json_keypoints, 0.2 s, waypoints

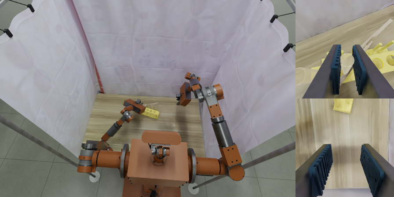R 530 -163 238, 1 28 -96, 100 -4 -1, 34. L 547 143 146, 65 -34 -67, -46 -89 0, 13. Camera -196 43 1368, 55 3 -84, 7 -100 1
{"right": {"points": [529.7, -196.4, 353.1, 503.5, -161.9, 238.0, 557.4, -164.1, 237.7]}, "left": {"points": [468.2, 184.8, 226.4, 539.0, 128.8, 145.6, 554.3, 158.1, 145.5]}}

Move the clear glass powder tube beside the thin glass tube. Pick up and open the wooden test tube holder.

{"right": {"points": [529.5, -196.4, 353.0, 503.6, -161.8, 237.9, 557.2, -164.1, 237.7]}, "left": {"points": [468.2, 184.3, 226.6, 542.0, 134.6, 145.5, 551.3, 152.3, 145.6]}}
